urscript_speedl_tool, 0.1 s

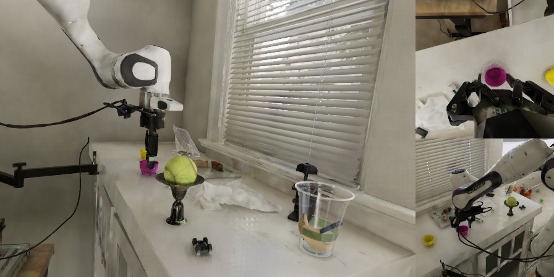R -160 210 844, 0 100 -1, -26 1 96, 72. Camera 241, 1 13 99, 100 -9 0

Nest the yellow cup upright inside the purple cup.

speedl(in_tool([0.002, 0.004, -0.001, 0.02, -0.01, -0.02]), a=5)
rq_move(46)
